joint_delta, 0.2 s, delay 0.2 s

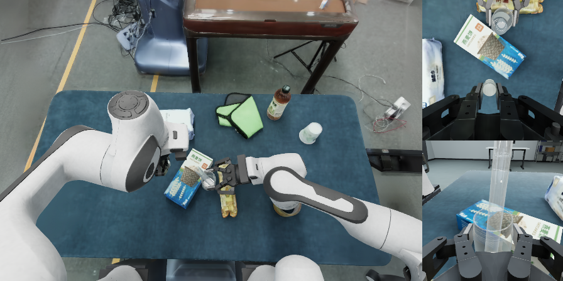R joints 89 -80 -118 -152 -24 151 -143, 362 -50 90, -8 94 -34, 100 9 0, 52. L joints 1 -23 -24 -145 -11 124 25, 380 83 256, 0 0 -100, -100 -8 0, 19. Camera 174 -60 918, 38 0 -92, 0 -100 0

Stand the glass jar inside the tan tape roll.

R472515552475515487530460 L500500500500500500500482
